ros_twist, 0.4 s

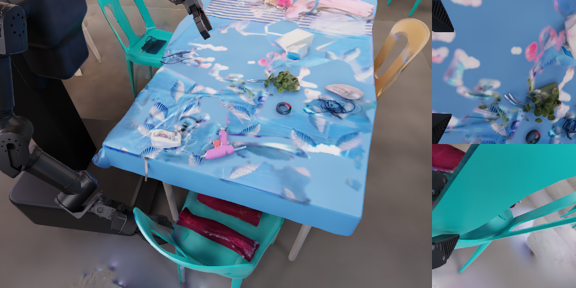R 389 -409 -217, 85 1 -53, -33 -78 -54, 47. L 437 303 142, 47 -17 -87, 11 -96 24, 108. Camera 653 -825 817, -12 63 -76, 99 16 -2

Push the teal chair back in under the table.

right_twist: {linear: {x: 0.064, y: 0.052, z: 0.000}, angular: {x: 0.01, y: 0.00, z: 0.12}}
right_gripper: {position: 0.041}
left_twist: {linear: {x: 0.000, y: 0.000, z: 0.000}, angular: {x: 0.00, y: 0.00, z: 0.00}}
left_gripper: {position: 0.108}
